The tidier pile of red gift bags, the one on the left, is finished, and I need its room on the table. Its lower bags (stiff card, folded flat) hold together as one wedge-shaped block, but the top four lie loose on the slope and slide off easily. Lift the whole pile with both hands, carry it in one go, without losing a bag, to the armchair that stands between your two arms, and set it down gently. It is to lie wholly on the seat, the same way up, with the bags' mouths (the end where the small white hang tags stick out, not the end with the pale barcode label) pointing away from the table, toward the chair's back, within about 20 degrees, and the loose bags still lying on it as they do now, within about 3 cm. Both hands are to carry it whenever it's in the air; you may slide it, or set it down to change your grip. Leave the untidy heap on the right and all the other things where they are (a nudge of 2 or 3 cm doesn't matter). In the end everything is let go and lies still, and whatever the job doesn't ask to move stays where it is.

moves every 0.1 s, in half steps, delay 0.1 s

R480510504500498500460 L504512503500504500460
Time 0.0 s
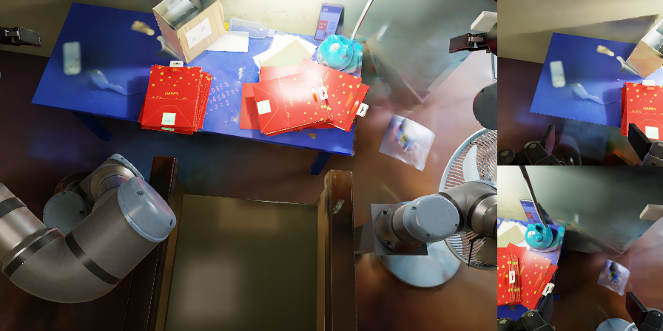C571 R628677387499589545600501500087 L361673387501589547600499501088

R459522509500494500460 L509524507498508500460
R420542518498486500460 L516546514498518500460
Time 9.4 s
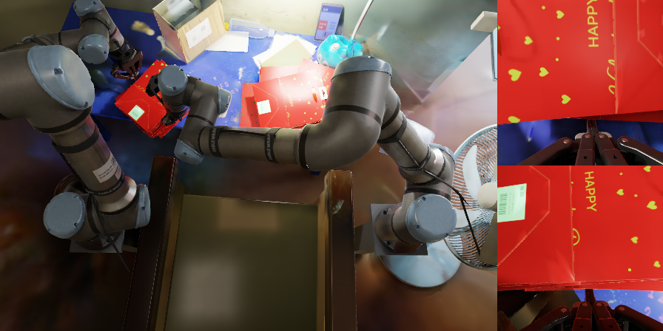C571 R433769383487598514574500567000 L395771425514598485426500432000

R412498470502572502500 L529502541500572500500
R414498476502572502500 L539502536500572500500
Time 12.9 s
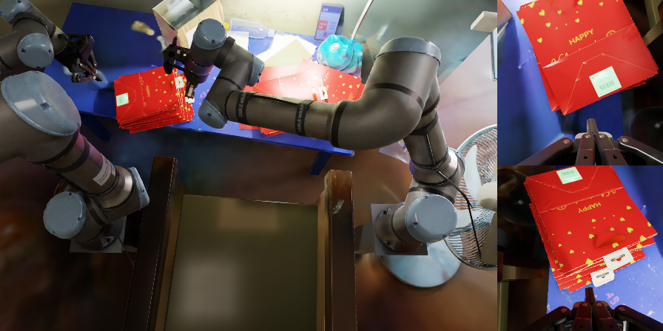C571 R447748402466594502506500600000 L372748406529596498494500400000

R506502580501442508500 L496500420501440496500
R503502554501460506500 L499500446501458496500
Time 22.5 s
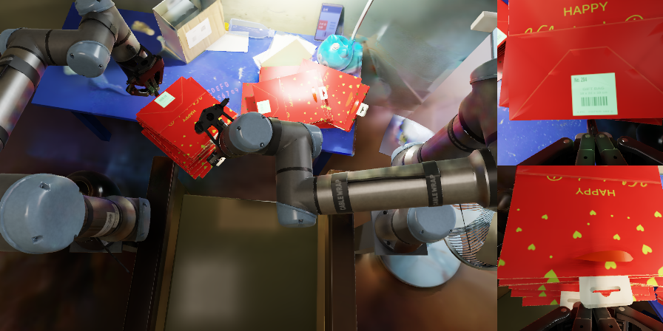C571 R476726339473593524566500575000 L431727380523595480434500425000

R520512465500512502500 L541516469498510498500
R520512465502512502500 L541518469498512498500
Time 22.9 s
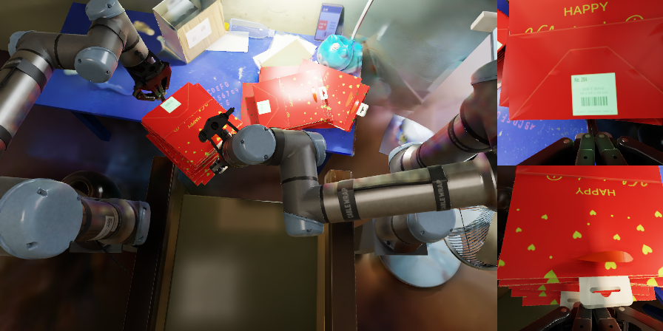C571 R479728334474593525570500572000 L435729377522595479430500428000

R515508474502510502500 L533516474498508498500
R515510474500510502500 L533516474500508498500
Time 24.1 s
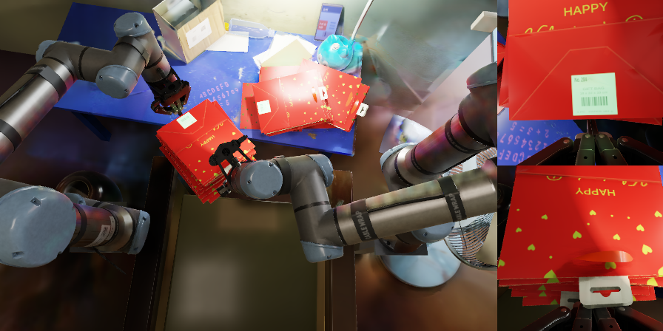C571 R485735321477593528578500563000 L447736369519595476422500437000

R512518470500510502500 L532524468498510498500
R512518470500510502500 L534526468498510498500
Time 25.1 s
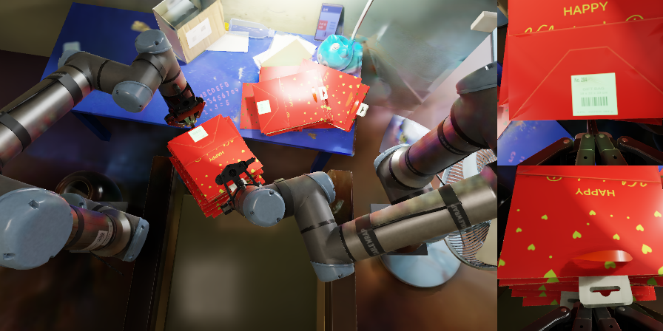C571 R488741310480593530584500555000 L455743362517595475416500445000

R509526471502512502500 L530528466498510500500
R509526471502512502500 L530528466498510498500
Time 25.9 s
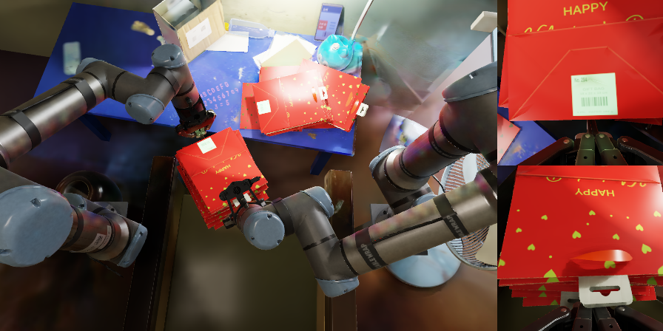C571 R490747301482593532588500547000 L462749356515595473412500452000

R507528473502510500500 L528528466498510500500
R507528473502510502500 L528530464498510500500
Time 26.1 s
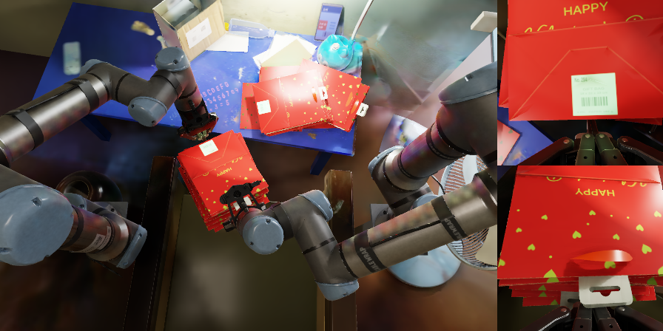C571 R490749299483593532589500546000 L463750354514595473411500454000

R507530473502510502500 L528532464498510500500
R507530471502512502500 L528532464498510500500
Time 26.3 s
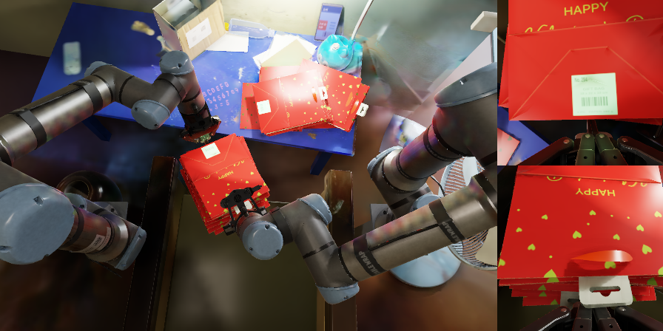C571 R491751297484593532590500544000 L465752353513595473410500456000

R505530471502512502500 L526532465498510500500
R504522479502510502500 L520526469498510498500
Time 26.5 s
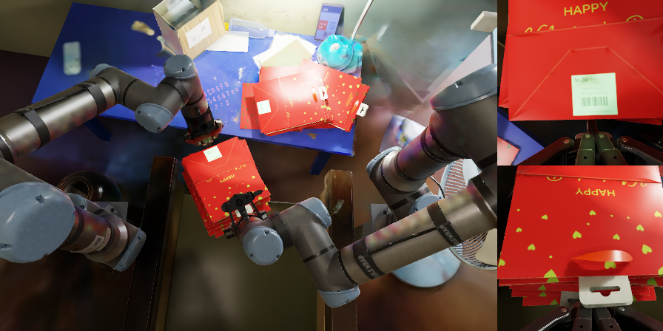C571 R491753294485593533591500542000 L466754351513595472409500458000

R504524479502510500500 L520526469498510498500
R502524480500510500500 L520526469500510498500
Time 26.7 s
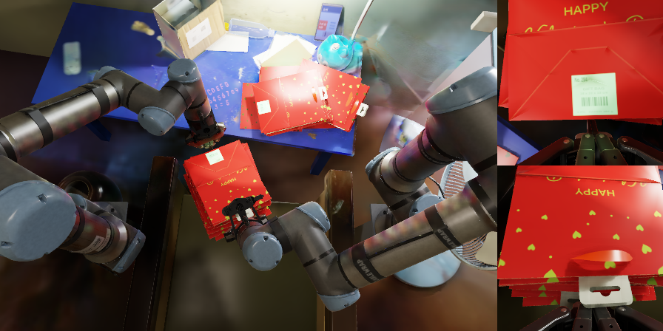C571 R492754293485593533592500540000 L468756349512595472408500460000

R501528478500510500500 L522528467500510498500
R501530474500510500500 L524532465498510500500
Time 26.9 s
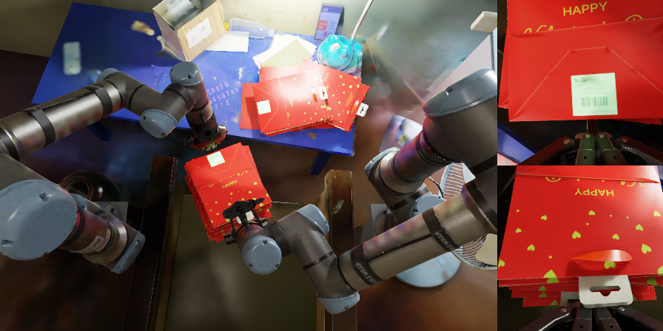C571 R492756291486593533592500538000 L469757348512595472408500462000

R501530472502510502500 L526532465498510500500
R501530472502512502500 L526534463498510500500
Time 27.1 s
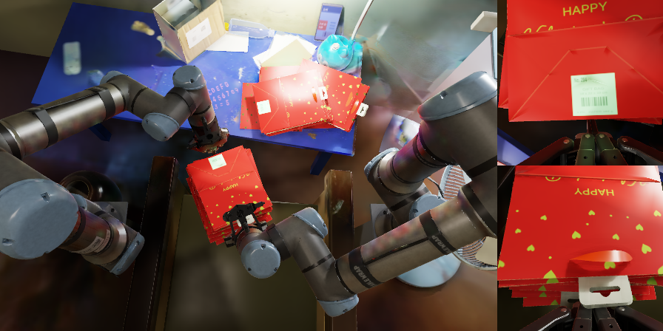C571 R492758289487593533593500537000 L470759347511595472407500463000

R501532472502512502500 L524534463498510500500
R501532472502512502500 L524534463498512500500
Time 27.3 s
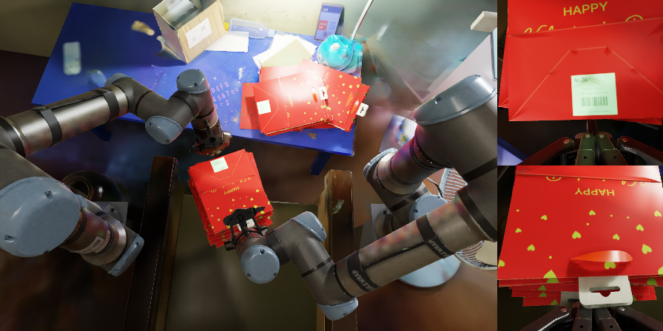C571 R492760287487593534594500534000 L472761345511595472406500465000

R499524478502510502500 L518528470498510500500
R500526480502508500500 L518528470498510500500
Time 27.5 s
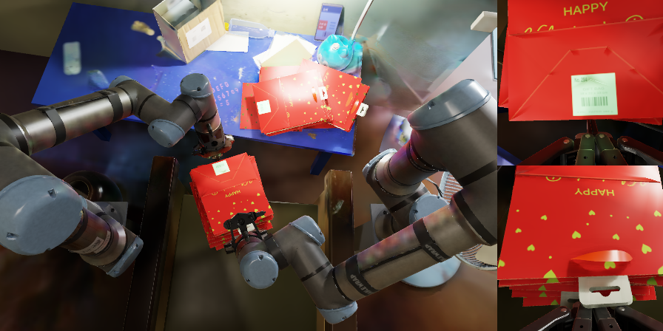C571 R492762284488593534595500532000 L473763343510595472405500467000

R499526478502508500500 L516530470498510500500
R499530478500510500500 L518532468498510500500
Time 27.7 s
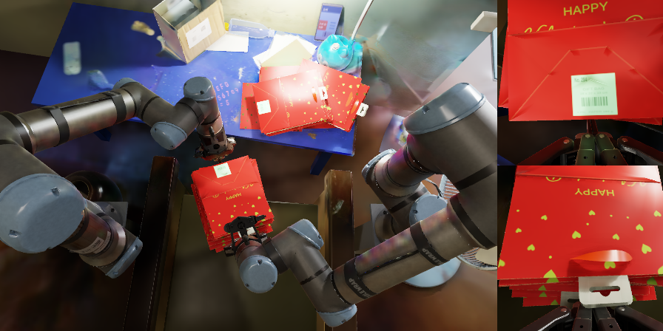C571 R492763283489593535595500531000 L474765342509595471405500469000

R499532476500510500500 L518534466498510500500
R499534474500512500500 L520536465498510500500
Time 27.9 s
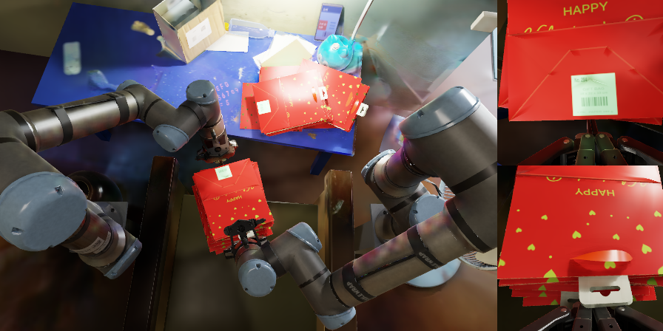C571 R492765281489593535596500529000 L475766340509595471404500471000

R499534474502512502500 L520536465498510500500
R497534474502512502500 L520536465498510500500
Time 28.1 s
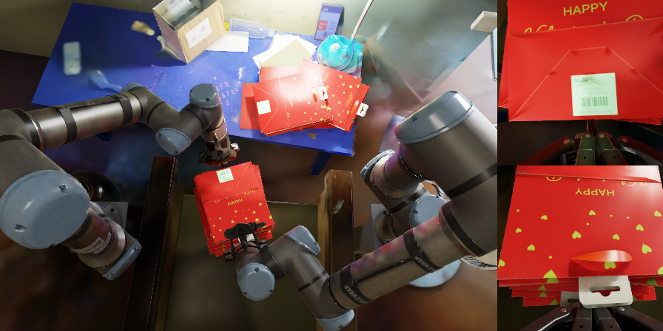C571 R492767279490593535596500527000 L476769339508595471404500473000

R497534474502512502500 L520536465498512500500
R498528480502508500500 L514530470498510500500
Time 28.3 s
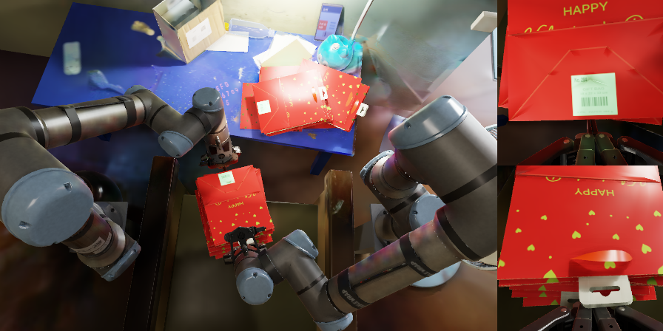C571 R492769277491593535597500525000 L478771337507595471403500475000

R498528480502508500500 L514530470498510500500
R498530482500508500500 L514532470498510500500
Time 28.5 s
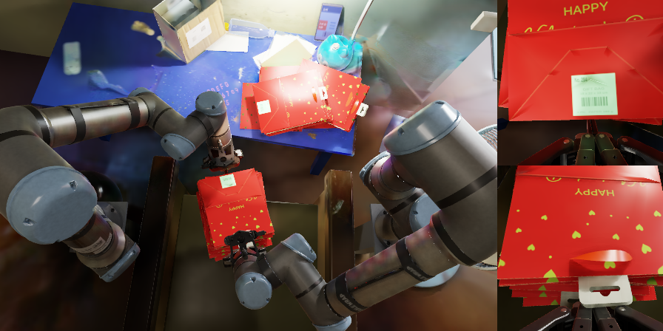C571 R492771275491593536597500523000 L479772336507595470403500477000

R498534480500510500500 L514534468498510500500
R497536478500510500500 L516536468498510500500
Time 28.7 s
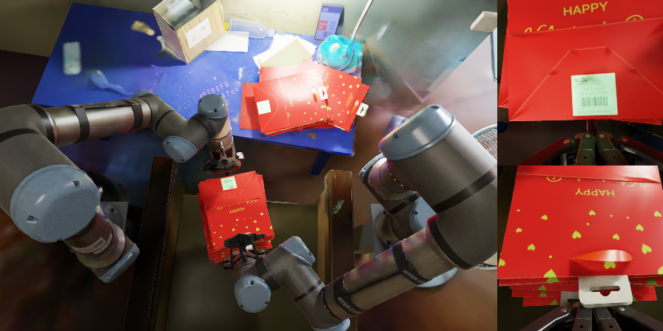C571 R492773273492593535598500521000 L479774334506595470402500479000

R495536478502512500500 L516538466498510500500
R495538478502512500500 L516538466498510500500
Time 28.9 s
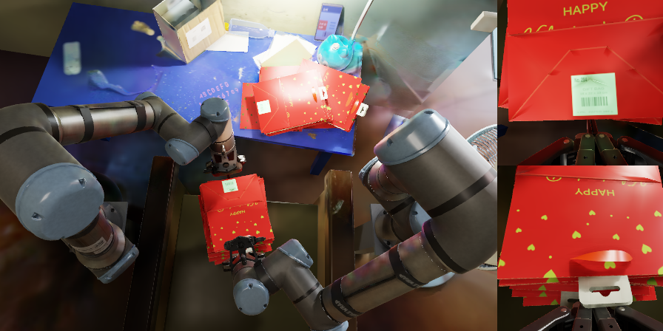C571 R491775272493593535598500519000 L480776333506595470402500481000

R495538478502512500500 L516538466498510500500
R495538478502512500500 L516538466498510500500
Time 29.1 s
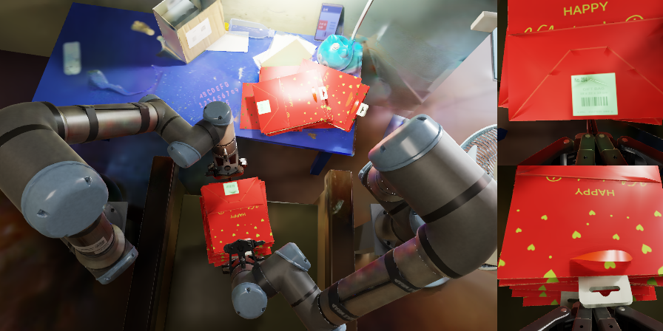C571 R491777270493593536599500517000 L481779331505595470401500483000

R498530484502508500500 L512532470498508500500
R496532484502508500500 L512532470498508500500
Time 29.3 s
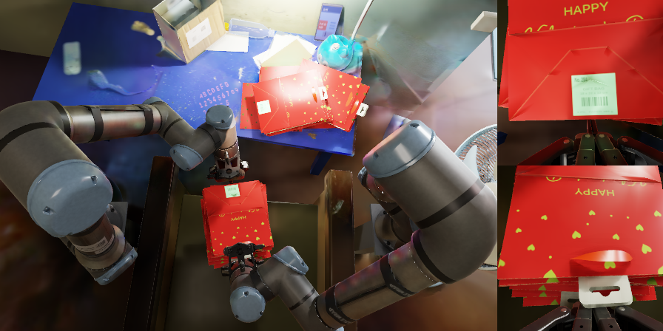C571 R491780268494593536599500515000 L483781329505595470401500485000

R496532486502508500500 L510534471498510500500
R496536484502510500500 L512536470498510500500
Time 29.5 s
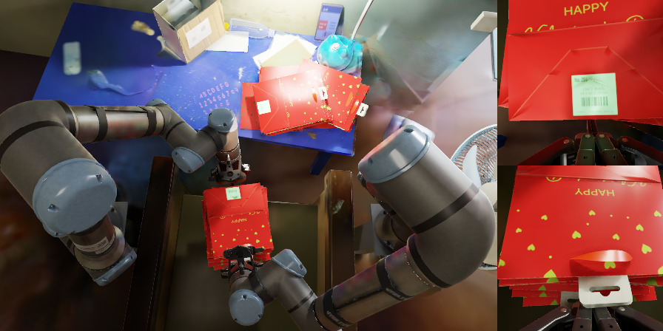C571 R491781267495593536599500513000 L483783328504595470401500486000

R494538485502510500500 L512538468498510500500
R494540483502510500500 L512540468498510500500
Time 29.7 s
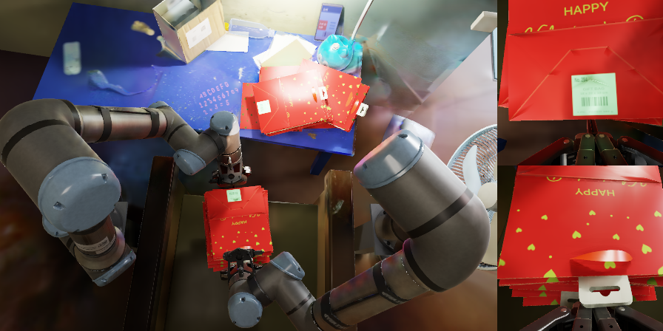C571 R490783265495593536599500512000 L484785327503595470401500488000

R494540483502510500500 L512540468498510500500
R494540483500512500500 L512542468498512500500
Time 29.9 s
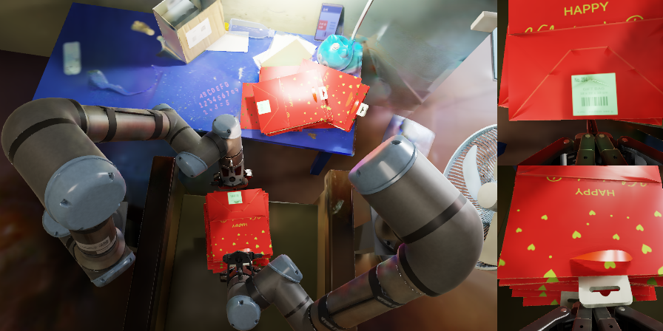C571 R490786264496593536600500510000 L485787325503595470400500490000

R496540482500512500500 L514542468498512500500
R497532488500510500500 L511534472498510500500
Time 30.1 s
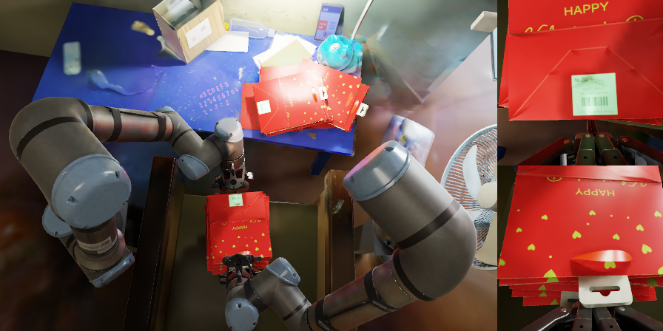C571 R489788262497593536600501507000 L486790324502595469400500493000

R497534490502508500500 L511534474498508500500
R495536491502508500500 L511534474498508500500
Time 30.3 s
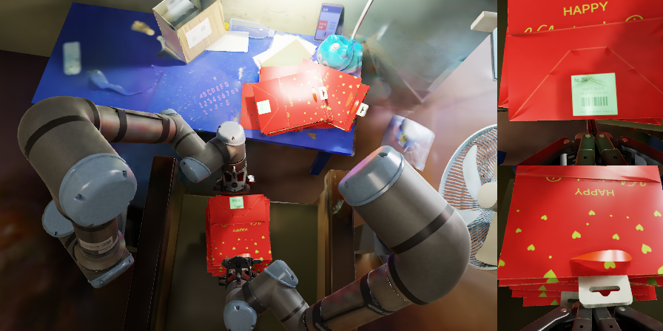C571 R489790261498593536600501505000 L487792322502595469400500495000

R495540491502510500500 L511538474498510500500
R495542491502510500500 L511540474498510500500
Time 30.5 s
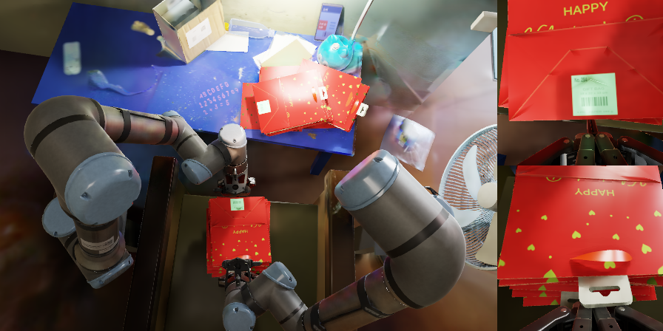C571 R489792259498593536600501504000 L487794321501595469400500496000

R495542491502510500500 L511542474500510500500
R495542491502510500500 L511542474500510500500
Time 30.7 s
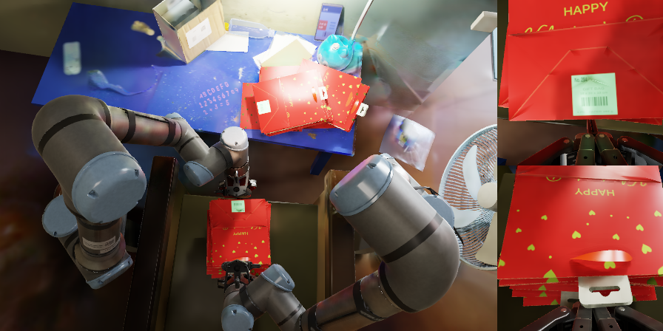C571 R488795258499593536600501502000 L488796320501595469400500498000

R495540493502510500500 L511540474500510500500
R495538493502510500500 L509538475498510500500
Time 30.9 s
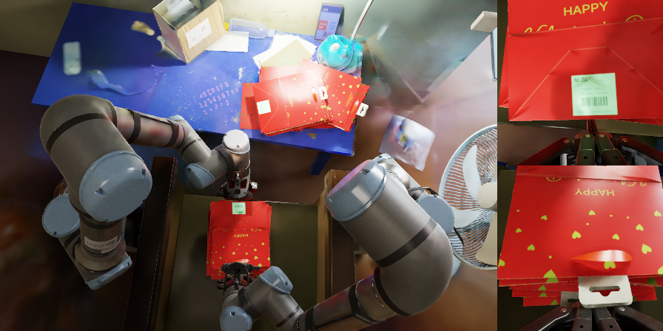C571 R488797257499593536600501500000 L489799319500595470400500500000

R495534495502508500500 L507534477498508500500
R498528498502506500500 L506526481498506500500
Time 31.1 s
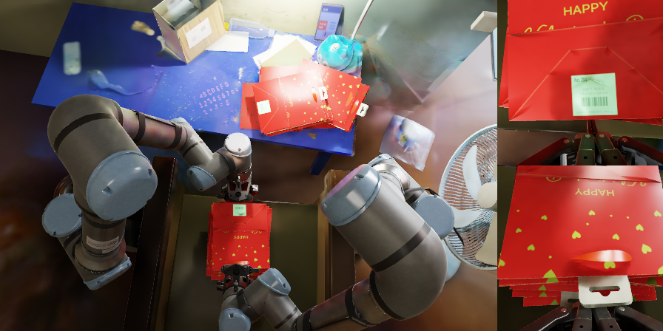C571 R487799256500593536600501498000 L489801318500595470400500502000

R498526500502506498500 L506524483498506500500
R498524502 L504524485
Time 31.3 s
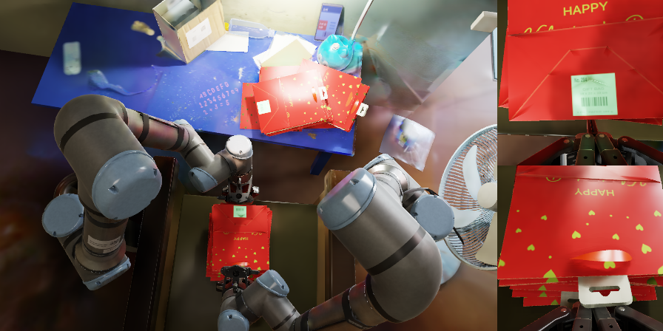C571 R487801255500593536600501497000 L490803317499595470400500503000

R498524502502506498500 L504522485
R499522504 L504522485498504500500
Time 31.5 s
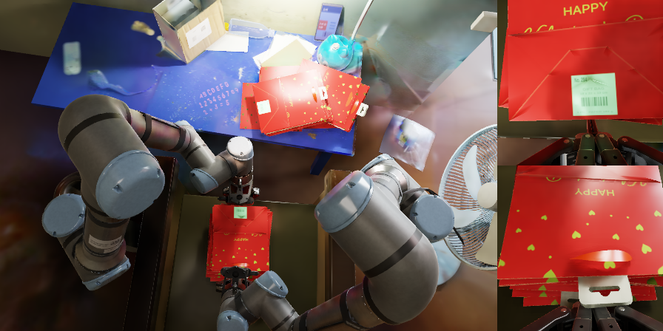C571 R487802255501593536600501496000 L490804317499595470400500504000

R499522506 L504520487
R499520506502504500500 L504518487498506500500
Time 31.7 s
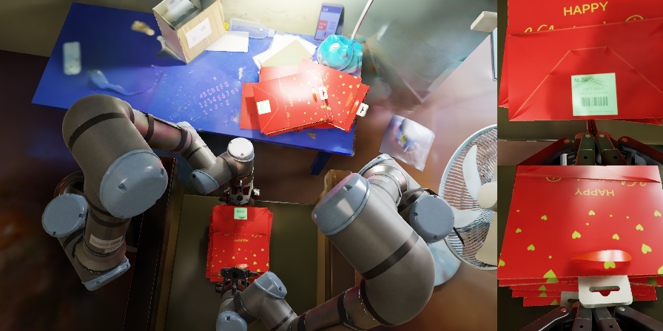C571 R487804254501593536600500495000 L490805316499595470400500505000

R499518508 L503518488
R499516508502504500500 L503516488
